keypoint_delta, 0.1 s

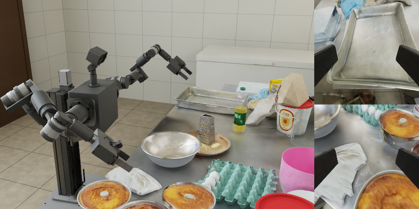R -117 646 1113, 73 67 12, 21 -5 -98, 86. L 224 613 2291, 76 62 -20, -37 15 -92, 86. Base. Head 0 26. Camera 806, 0 34 94, 100 0 0

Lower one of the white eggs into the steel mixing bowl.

R500500500500499500500499500 L500500500 B509496502
